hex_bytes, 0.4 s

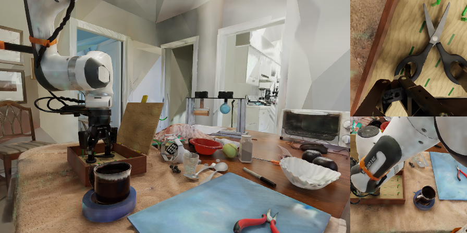R -253 201 608, -1 100 -2, 46 2 89, 61. Camera 233, 0 9 100, 100 -3 0

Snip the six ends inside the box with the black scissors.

82D7FB83280080080048A
